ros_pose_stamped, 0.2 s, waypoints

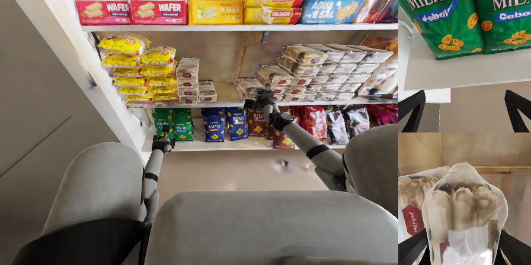R 690 -269 85, 99 13 0, 0 1 100, 53. L 590 290 -206, 73 15 -66, -2 -97 -24, 89. Base. Camera 63 59 415, 70 0 -72, 0 -100 0
right_pose: {position: {x: 0.6902, y: -0.2691, z: 0.0850}, orientation: {x: 0.465, y: 0.533, z: 0.528, w: 0.470}}
right_gripper: {position: 0.0525}
left_pose: {position: {x: 0.5904, y: 0.2904, z: -0.2059}, orientation: {x: -0.910, y: 0.058, z: -0.396, w: 0.108}}
left_gripper: {position: 0.0894}
base: {forward: 0.0000, left: 0.0000, turn_left: 0.000}

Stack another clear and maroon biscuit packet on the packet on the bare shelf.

right_pose: {position: {x: 0.6897, y: -0.2741, z: 0.0850}, orientation: {x: 0.471, y: 0.528, z: 0.528, w: 0.470}}
right_gripper: {position: 0.0421}
left_pose: {position: {x: 0.5905, y: 0.2904, z: -0.2061}, orientation: {x: -0.910, y: 0.058, z: -0.395, w: 0.108}}
